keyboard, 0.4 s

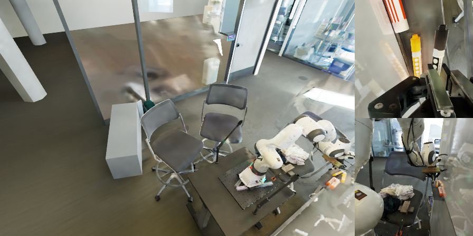R 1385 1308 826, 31 95 -9, -26 18 95, 15. Camera 1484, 0 66 75, 100 0 0

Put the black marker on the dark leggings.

> a45 r9 s7 e1 x15
